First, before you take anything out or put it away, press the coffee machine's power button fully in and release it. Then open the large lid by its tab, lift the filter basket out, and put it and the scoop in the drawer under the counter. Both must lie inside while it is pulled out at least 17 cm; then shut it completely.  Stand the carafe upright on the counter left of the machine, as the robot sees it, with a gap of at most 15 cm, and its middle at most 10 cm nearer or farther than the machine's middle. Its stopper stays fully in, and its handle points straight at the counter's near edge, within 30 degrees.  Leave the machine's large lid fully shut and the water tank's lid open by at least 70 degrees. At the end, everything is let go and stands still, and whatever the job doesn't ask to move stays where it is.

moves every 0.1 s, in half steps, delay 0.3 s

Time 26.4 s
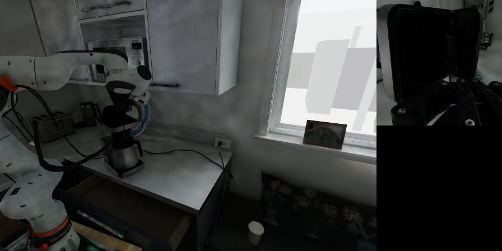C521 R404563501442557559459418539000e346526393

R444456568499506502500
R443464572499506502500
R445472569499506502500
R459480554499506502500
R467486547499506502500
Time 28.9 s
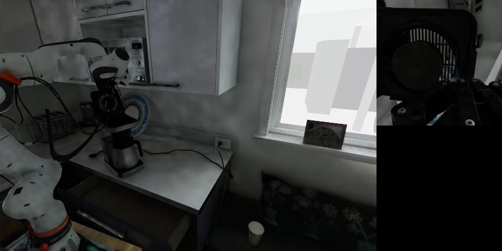C521 R376547529443558558459418541000e343527395

hold
hold
hold
hold
R509512474494490488519
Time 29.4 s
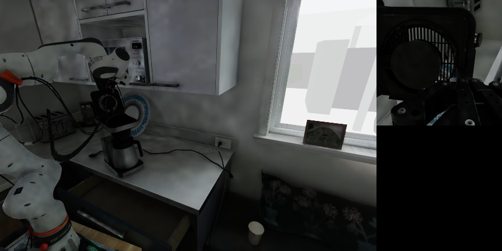C521 R376547529443557559460418541000e343526395

R517524450489480474519
R525534431485470464517
R528538423481464458508
R525544431480462457500
R522546439481462456500
R515550451481460456500
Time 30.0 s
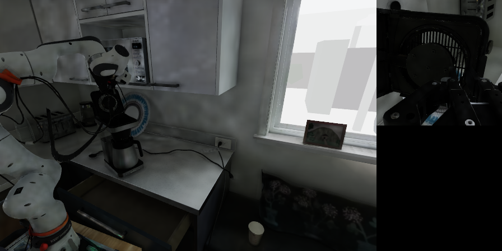C521 R378550523445566551448425541019e343526395

R509554459480460457500
R504558468480460457500
R502558474480460457500
R503558477480460457500
R503556477478462456500
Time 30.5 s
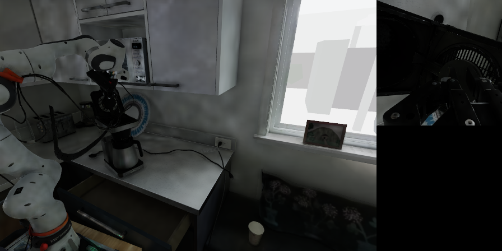C521 R380559514457584533423447535019e344526395

R506556479479462454500
R507556480481462456500
R508562483481462456500
R509566482481462456500
R510574483485470464500
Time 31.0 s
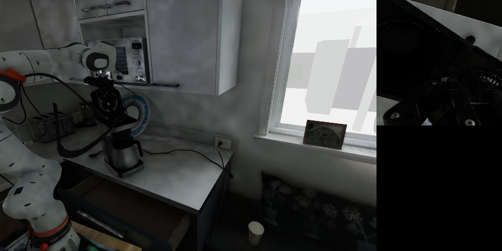C521 R379569511476596514406473520019e343527397

R510574483488478473500
R514568481490484480500
R517554480492490484500
R516546482495492486500
R515540484496494489500
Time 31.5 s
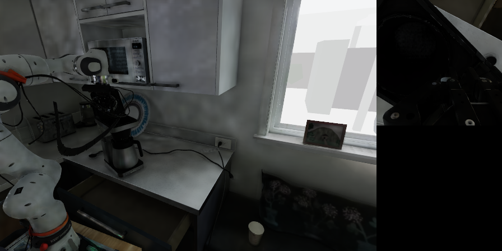C521 R378580511494600503400494504019e340528398

R515538484496496489500
R513536482496496492500
R512534484496496492500
R512534484496496492500
R511532486496496492500
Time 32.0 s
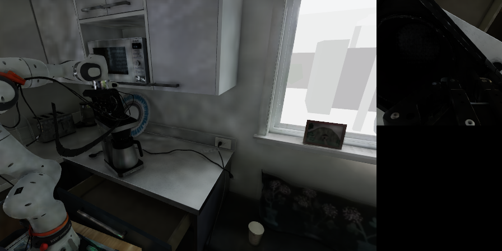C521 R378586510497600502400497502019e338528398

R511528486496496492500
R511522486498496493500
R511516486498496493500
R511514486498496493500
R509512484496496495500
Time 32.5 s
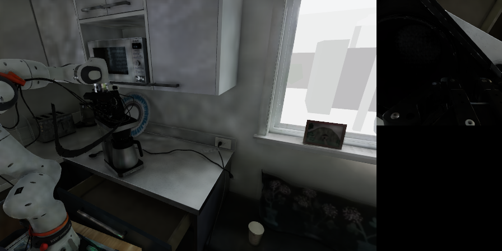C521 R379589510497600501400497503019e338528397

R509512484496496495481
R510510487496496495481
R510506490498498496483
R506504492498498496492
R501504496
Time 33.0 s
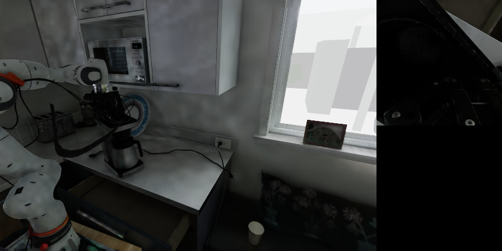C521 R379591510498600501400498501012e337528397

R500504497
R501504498
R501504498
R501504498
R501504498
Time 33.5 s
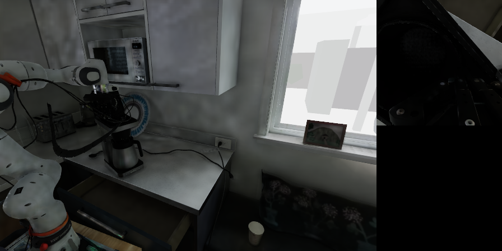C521 R380591509501600501400501500004e335529397

R501504498
R501504498
R501504498
R501504498
R501504498
R501504498
R501504498
R501504498
R501504498
R501480498
R501454498
R501408498
R500362500
R499330502
R499316504
R513324490
R528334473502504507496
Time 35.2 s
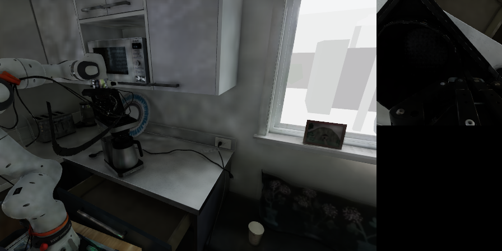C521 R380581508502600499400502500004e336529398

R545382454501504508496
R556422439502504507496
R560456430
R542474444
R535484441
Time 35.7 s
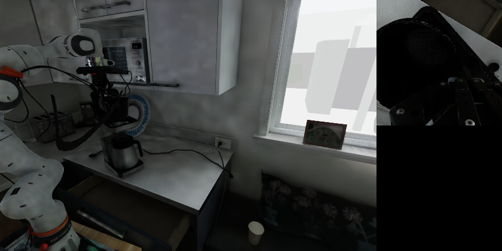C521 R384555503502600500400502500004e341528400

R532490434
R537492425
R527492438
R528494436
R531496433
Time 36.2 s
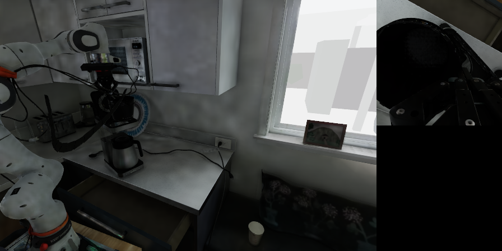C521 R395552492501600499400501501004e341527398

R538498426
R530496440
R530504440
R534512438
R542520431503500502497
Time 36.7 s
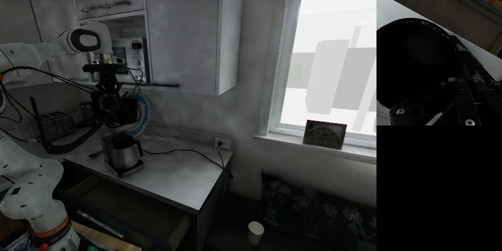C521 R404553479501600498400501501004e336528394

R537516445
R540526447504502498496
R541534449504504495497
R546544442504504495496
R538536453504504495496
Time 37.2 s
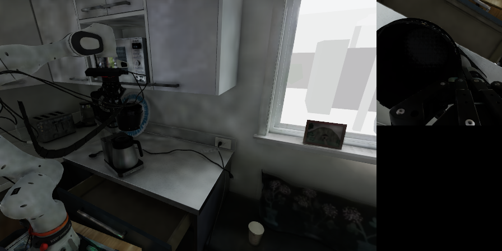C521 R411557467498600498400498502004e333529392

R535542454504504495496
R537548455504504495497
R539558452504506495496
R533546460504504495497
R534550458504504495497
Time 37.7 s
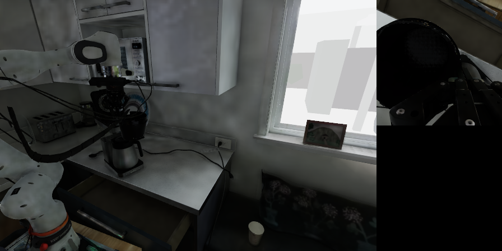C521 R418566459498600499400498505004e330530390

R535552457504506495497
R539560452504506495496
R533546460504504495496
R533548460502504497496
R534550458504506495497
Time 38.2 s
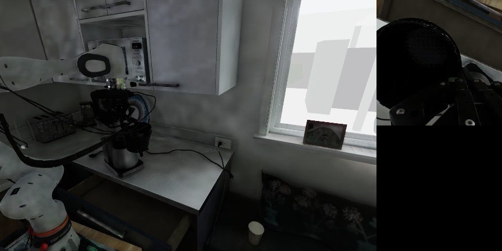C521 R424578451498600499400498508004e327532389

R538558453504506495497
R532546461502504497497
R533548460502504497497
R536550459502504497497
R541558456504506495497
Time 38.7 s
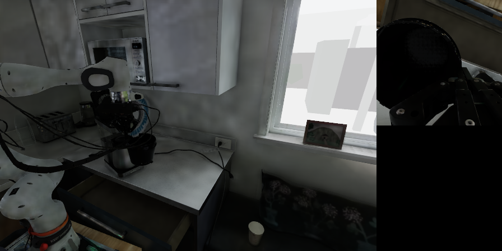C521 R430591442498600499401498513004e325533389

R535546464504504495497
R535550464502504497497
R535552464502504497496
R540562460502506497496
R534550468
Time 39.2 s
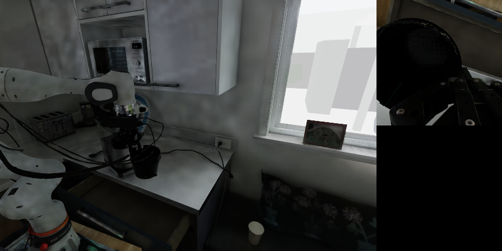C521 R435601435499600499401499516004e325533390

R535556471
R535562474503504500496
R536572472
R531558479
R526564485
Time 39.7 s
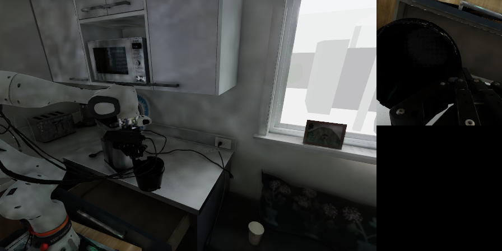C521 R440613428500600499402500519004e326532391

R524570491503502500497
R523582493
R519568494
R517572500
R515576506
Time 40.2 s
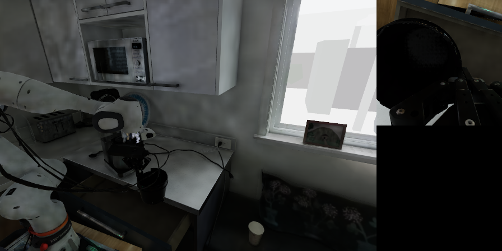C521 R443626423500600499402500521004e331530392

R513586510
R510570510
R510574513
R512578514
R511572516
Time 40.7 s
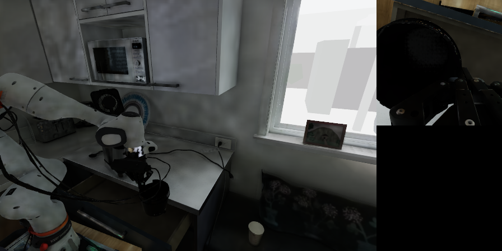C521 R444641421500600498402500521004e338528393

R508582516
R510588517
R510572517504504501497
R510574517504504501497
R511576516504506501497
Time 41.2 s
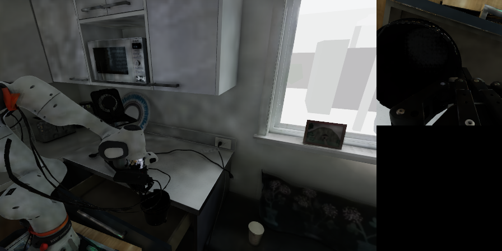C521 R444655421500600498402501520004e348526395

R511574516504506501497
R510570513504506501497
R510564513
R512560511
R510558513
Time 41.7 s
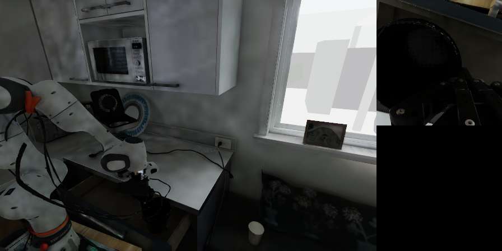C521 R444669421500600499402500520004e361525396

R510558513
R509556512
R509552512
R509546512
R510532513
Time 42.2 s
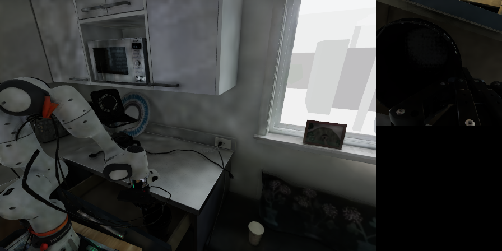C521 R444680421500600499402500519003e374526397

R512526514
R513522512
R514522511
R516524509
R516526509
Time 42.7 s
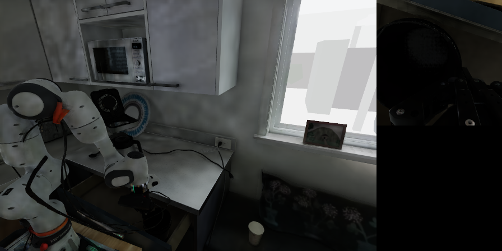C521 R443685422500600500402500519003e382527396

R516524509
R513518510
R513514510
R510512510
R510510510
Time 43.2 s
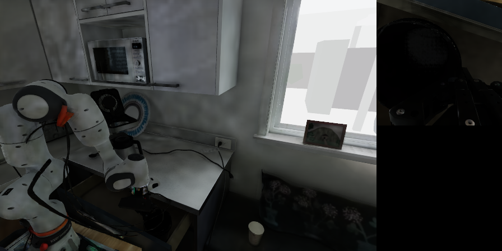C521 R444688422500600500402500519004e386528395

R509510512502504501516
R507510510502504501516
R504510508500502503515
R504506505500502500507
hold
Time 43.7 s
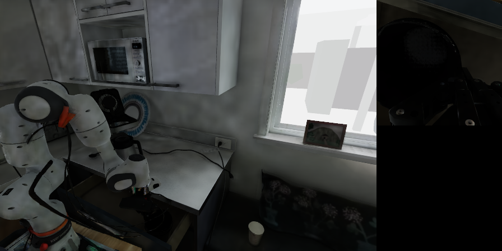C521 R445688422500600500402500521008e388529395

R502496501
R500494500
R498494499
R500494497
R500494497
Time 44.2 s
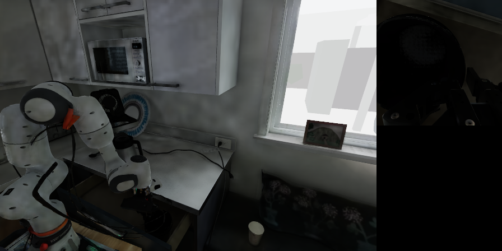C521 R446690423500600500402499522020e391530395

R498494496
R498494496
R498494496
R497496498
R495498496
R494500498
R494500498
hold
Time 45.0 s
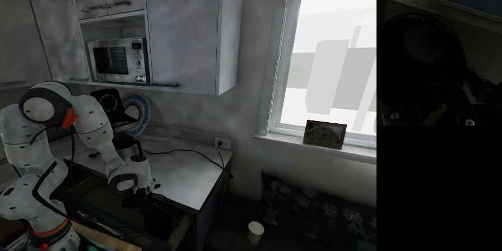C521 R446689423500600500402500522020e390529395

hold
hold
hold
R500454503
R499408504
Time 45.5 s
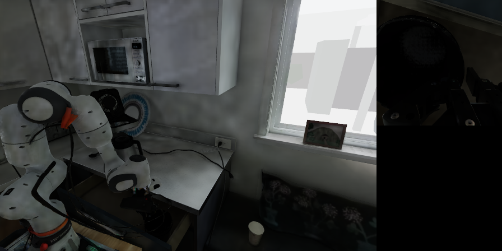C521 R445689423500600500402500522020e388529395

R490368510
R482344514498500499500
R467338523498502496500
R456340532500504497500
R433360545501506498500
R416376554504512498500
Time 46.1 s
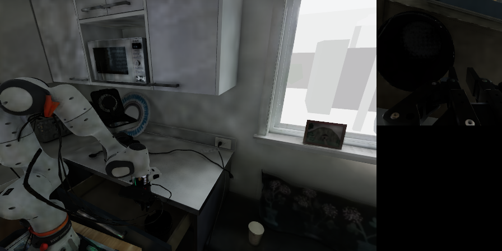C521 R444673425499600500403499525020e369526397

R409414557506516499500
R407446553506516499500
R408472548504518501500
R436488532504514501500
R437494533506514502500
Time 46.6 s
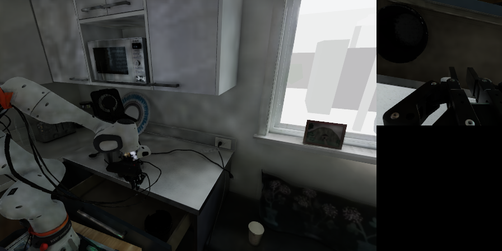C521 R432650435499600500405499530020e335529394

R433498539506514505500
R421498548506516505500
R437498540505512504500e453530482
R434496540506512502500e449534479
R430496542506514502500
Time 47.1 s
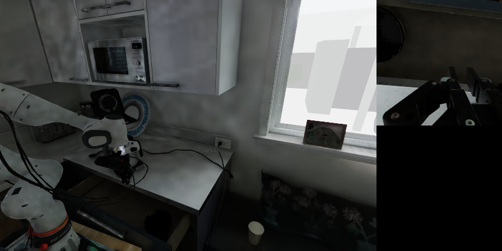C521 R418648441499600502408499539020e321535389

R419496547508516503500
R437496537506512502500
R435496539506514502500
R430496542506516505500
R420498550506516505500
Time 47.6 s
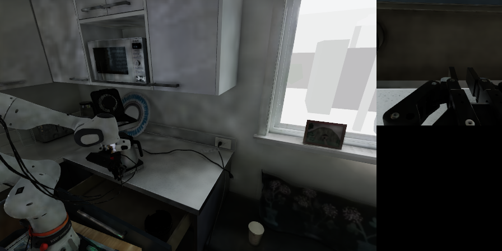C521 R405648449498600504411497546020e313540384

R435498539505512504500e469532479
R433496542505512504500e467534477
R429496544506514505500
R419496551506516505500
R435494543505512504500
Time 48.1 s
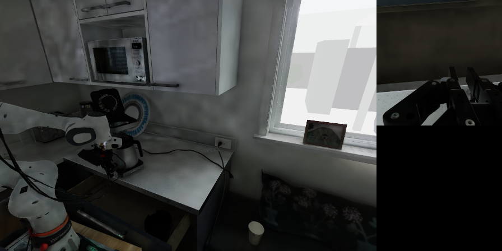C521 R393647456498600506416495554020e307546377

R429492547505512504500
R424492550506514505500
R413492559507514508500
R431494548505510506500e483522492
R429494551505512506500e482520497
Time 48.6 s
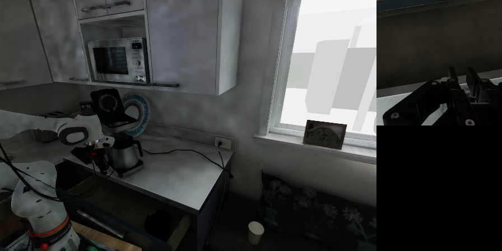C521 R381647462499600509421494561020e303551371

R427496557507514508500
R416496564507516508500
R432496554505512506500
R431498558507512508500
R430500565510516510500
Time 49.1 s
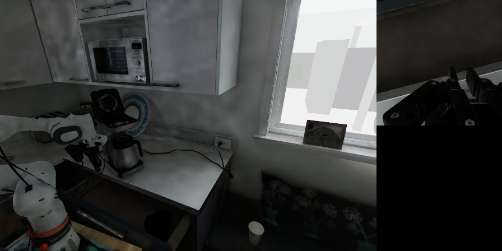C521 R369647469498599512427491567020e300555368

R424502578512518511500
R440502565508514509500
R443504572510514510500
R443506582513516512500
R437510593515520514500e499484552
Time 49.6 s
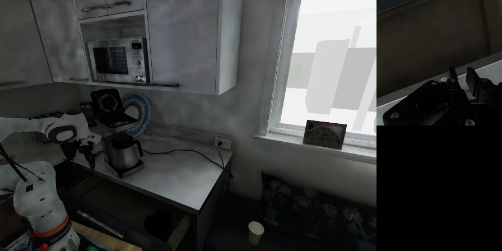C521 R358648478497599516434486574020e299557367

R449508577510514513500e501482548
R453510582511516516500
R453512592514518518500
R447514606517520520500
R458512586512514517500
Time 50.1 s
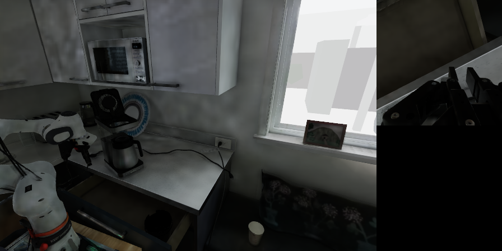C521 R349649488496597523442479579020e297559370

R458512589514516518500
R456510597517518518500
R452514607520520520500
R461510588515516516500
R461510591516516519500
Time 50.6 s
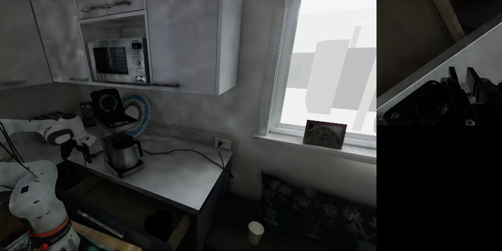C521 R343652501494595531452470582020e295559377

R461508598517518520500
R456508605520520520500
R462506589517516518500
R466504582515514516500
R469500574515512516500
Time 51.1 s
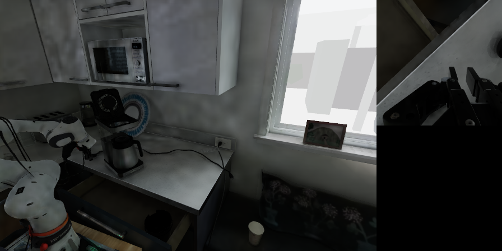C521 R336656516492590542465458584020e294561387

R472498569515512514500
R476496565513510512500
R478494559512510511500
R480492553510508510500
R484492548510508507500
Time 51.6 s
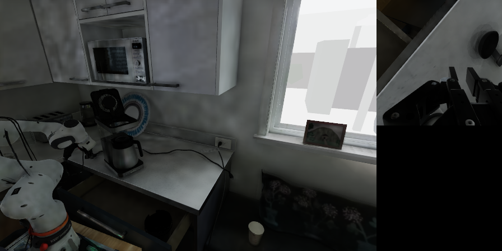C521 R332659525490587548474451583020e293563394

R485492546510508507500
R486494545510508507500
R486494545510508507500
R490492540508506506500
R492490534509504504500
